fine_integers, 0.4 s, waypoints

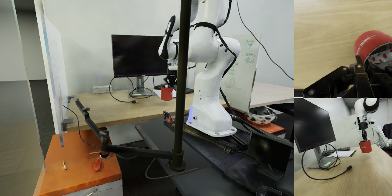R 450 -85 119, -2 -1 -100, 15 99 -1, 6. Camera -583 533 385, 89 -36 -27, -37 -93 1
44976,-8467,11885,-2424,-31082,108,557

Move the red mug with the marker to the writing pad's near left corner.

43863,-11174,9812,-2299,-31273,92,0
